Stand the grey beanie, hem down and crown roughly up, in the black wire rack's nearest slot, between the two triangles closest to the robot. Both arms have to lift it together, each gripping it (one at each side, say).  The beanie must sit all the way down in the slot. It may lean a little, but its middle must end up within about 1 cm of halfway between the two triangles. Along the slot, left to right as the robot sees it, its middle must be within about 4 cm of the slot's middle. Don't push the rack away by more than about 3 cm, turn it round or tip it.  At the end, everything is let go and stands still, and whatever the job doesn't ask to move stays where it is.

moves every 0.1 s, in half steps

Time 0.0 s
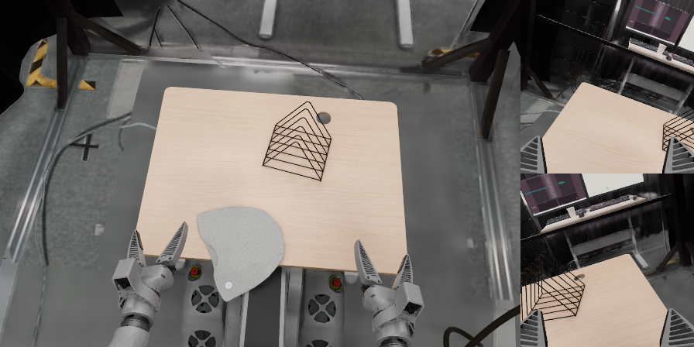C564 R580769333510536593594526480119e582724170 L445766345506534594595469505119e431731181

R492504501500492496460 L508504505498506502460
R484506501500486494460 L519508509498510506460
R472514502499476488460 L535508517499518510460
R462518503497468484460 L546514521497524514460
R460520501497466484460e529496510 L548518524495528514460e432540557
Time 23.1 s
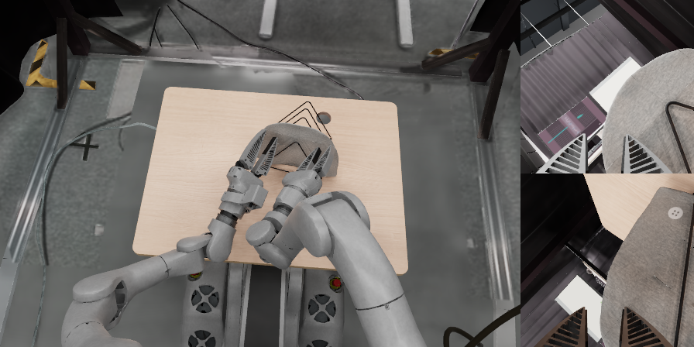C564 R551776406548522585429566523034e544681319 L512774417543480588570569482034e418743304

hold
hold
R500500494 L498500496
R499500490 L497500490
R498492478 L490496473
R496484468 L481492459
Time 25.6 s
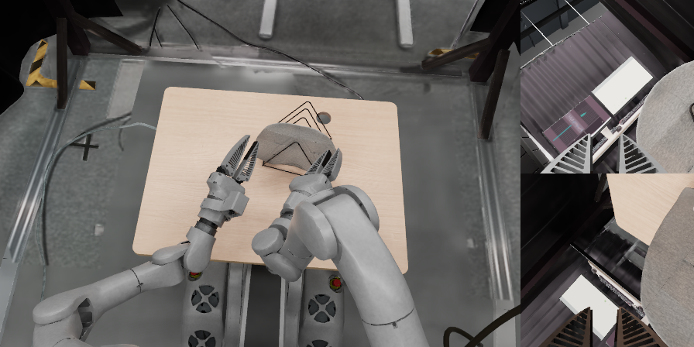C564 R554760395547524585428566522024e542662314 L500766408543482588569569480025e401739293

R493552537490498501500 L541524533492498501500
R496548532490500501500 L538522531492498501500
R501530518494500500500 L520510521
R503524514496500498500 L517508515496500500500e514512503
R499526516494500498500e525522512 L517512517496500500500e516512503
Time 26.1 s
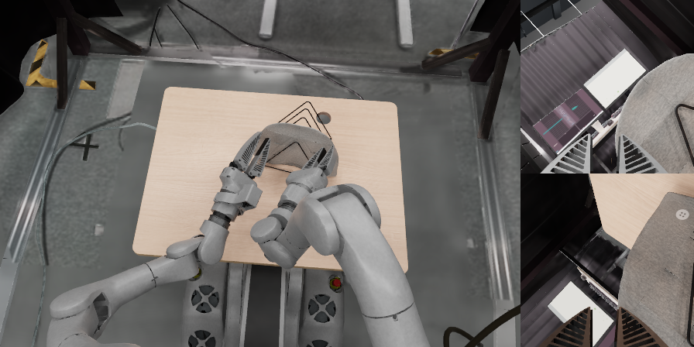C564 R552769402546529584427566517024e545668317 L508771414543487590569569477025e408743297

R499528516494500500500e529524514 L515514515496498500500
R503524512 L513512513
R499520510496500500500 L509506513496498502500
R499516508 L509504511
R500510506 L504500506
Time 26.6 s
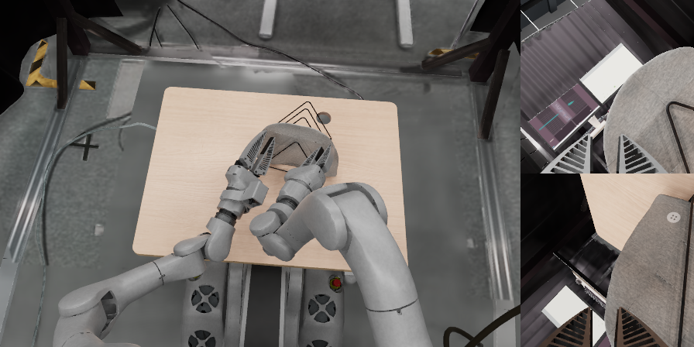C564 R551773405546532583426566516024e549671319 L511773416542490590568569476025e411744298

R500510504e517510507 L504500506
R502512506496498498500e521512506 L505504508
R502516504 L507504508
R498512506 L507504508498500500500
R496510504 L505502508
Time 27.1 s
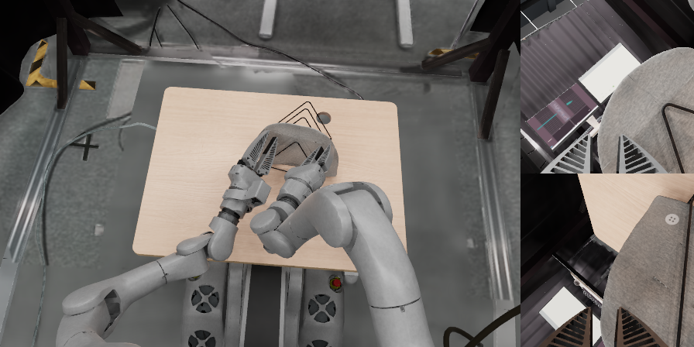C564 R552775407546533583426566515024e551673319 L513774417542491590568569475025e412745299

R498508502 L500500506
R498506500 L496500504
R500504500 L496500504
R500504502 L496500504
R500504502 L496500504
hold
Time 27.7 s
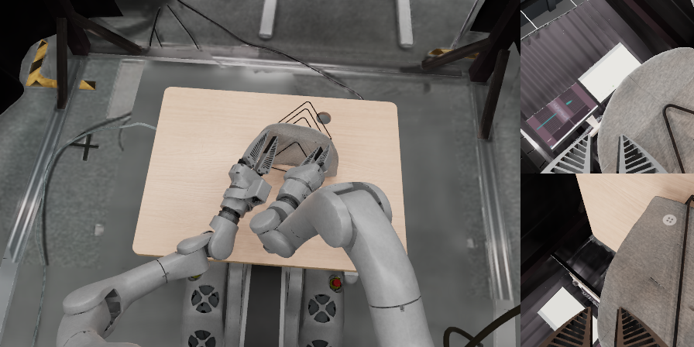C564 R551776407546533583426566514024e551674320 L513774417542491590568569475025e413745299

hold
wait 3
R503502510 L503500510
R503502516 L505502516
R505500518 L509498517
R505500510 L507498510
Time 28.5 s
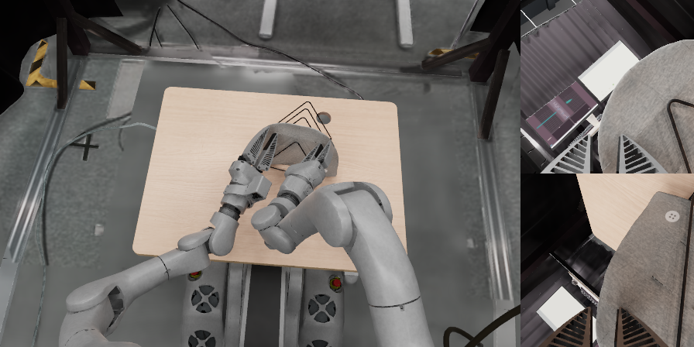C564 R552776410545533583426566514024e552674320 L513775420542492591568569475025e414744300

R505500508 L507496508
R503502510e518508505 L507498508
R505502512e520510504 L507498510
R504502506 L507498508
R502500506 L507498508
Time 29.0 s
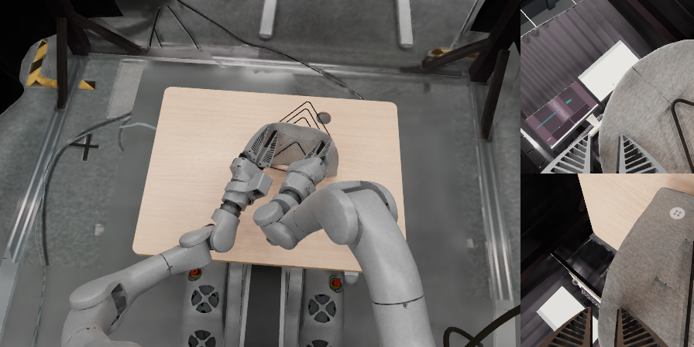C564 R553776412546533583427567514024e554676320 L514775423542492591568569475025e416744302

R501500508 L507498508
R498502506 L504498506
L504498502
L504498498
L504498498
L504498498
L504498498
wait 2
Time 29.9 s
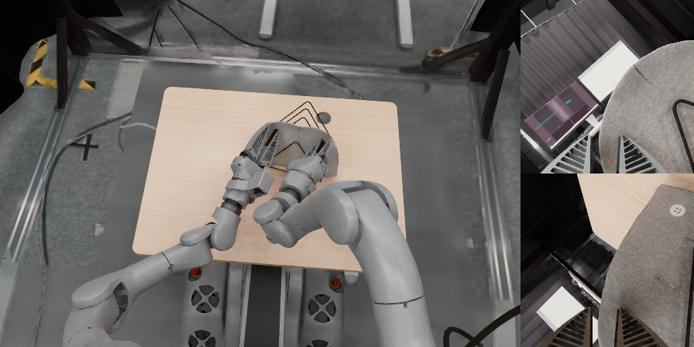C564 R553776413546533583427566514024e554676320 L514775424542491590568569475025e417744302

R500500498500500500476 L502498500500500500475
R500500498500500500476 L500498500500500500475
R500500500500500500492 L500500500500500500493
R500500500500500500492 L498502500500500500493
R500500500500500500492 L498502500500500500493
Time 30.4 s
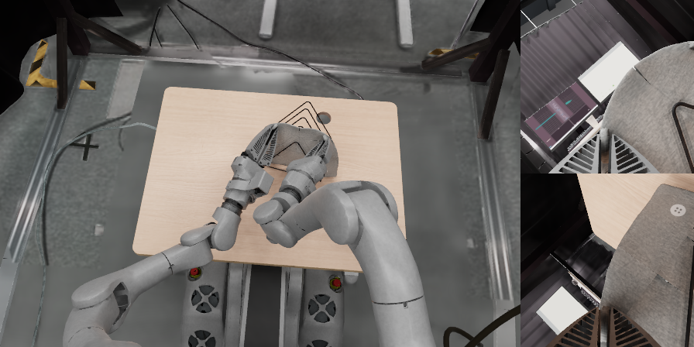C564 R553776413546533583427566514008e554676321 L515775423542491590568569475008e417744302

hold
hold
hold
hold
hold
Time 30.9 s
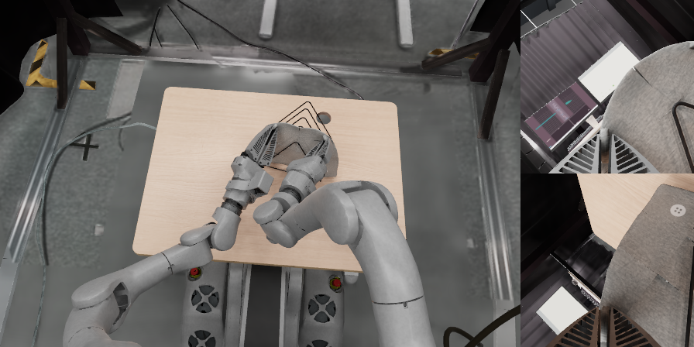C564 R553776413546533583427566514008e554676320 L515775423542491590568569475008e417744302

hold
R500496496 L498496498
R500492494504500500492 L496492496504500500494
R497488492508500499492 L495490492508500497494
R497490492510500499492 L497492490508500497494
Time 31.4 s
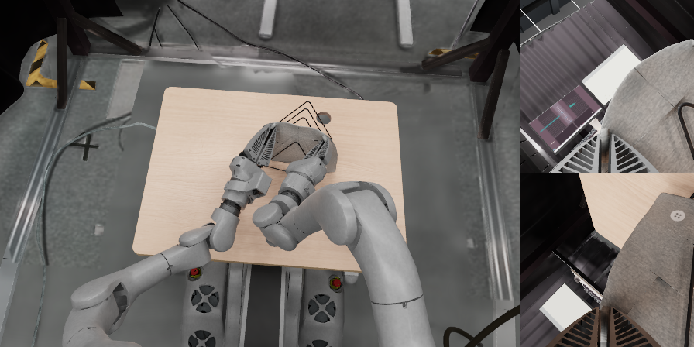C564 R553775412546530584427566516008e554676320 L513773423542488590569569477008e417745302

R499494490508500497492 L499496488508500497494
R499498492 L499496492506500500494
R500500494506500498492 L499500492506500500494
R499498492510502497492 L499498490508500497494
R497500492508500499492 L501500490506500498494
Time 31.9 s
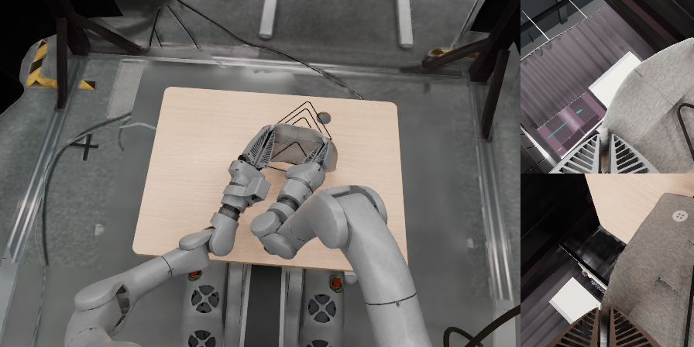C564 R552775410546525585428567520008e551679321 L513773421541482589570569481007e418746301

L504500494
L504498498
hold
hold
hold
hold
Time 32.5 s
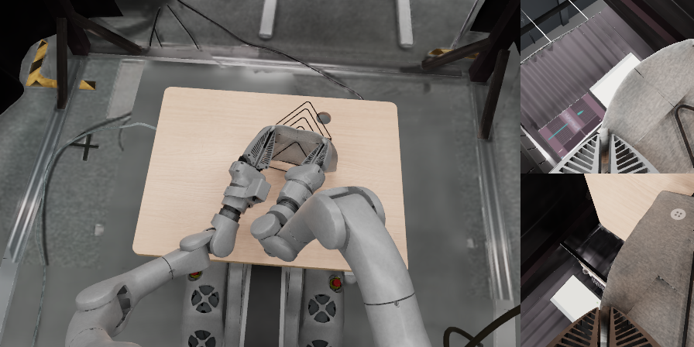C564 R552775409546524585428566520008e550680321 L513773420541482589570569482007e418747301

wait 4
R500504502 L500504500
R500508502 L500510500
R500510502 L500512500
R498510500 L500510500502500500494
R498506498504500500492 L500506496506500500494
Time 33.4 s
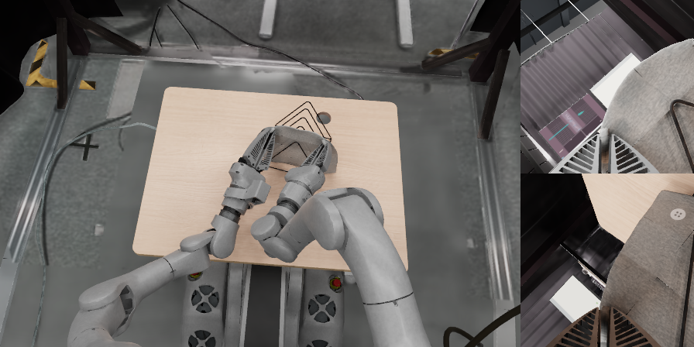C564 R552776409546523586428566521008e550682321 L513775420541480589570569483007e420747301

R498504496508500497492 L500504494506500498494
R495504492508500497492 L499504492506500498494
R491502491506500500492 L497504490506500498494
R493502492 L500502494e507512489
R498500496 Le503510490
